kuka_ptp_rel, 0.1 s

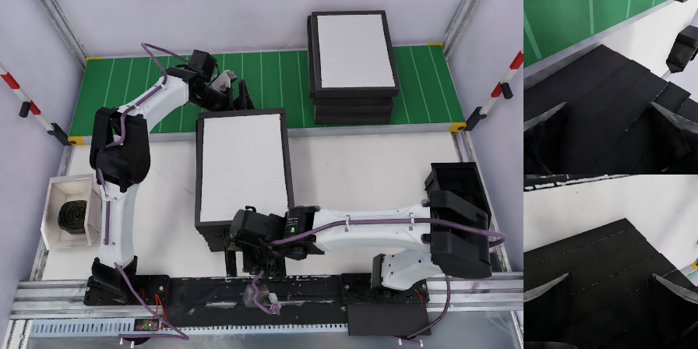R joints 78 79 49 -32 -5 -104, 83 23 106, -1 49 -87, -7 87 49, 82. L joints -21 131 107 -44 41 -33, 409 17 98, 3 -72 -69, 7 -69 72, 83. Camera -177 -51 953, 46 3 -89, 0 -100 -4

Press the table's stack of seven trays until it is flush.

R: PTP_REL {A1 -0.32, A2 -0.02, A3 0.15, A4 0.43, A5 0.80, A6 -0.19}
R: GRIP(82.3)
L: PTP_REL {A1 -0.19, A2 -0.46, A3 -0.49, A4 -0.99, A5 0.59, A6 -0.13}
L: GRIP(82.0)
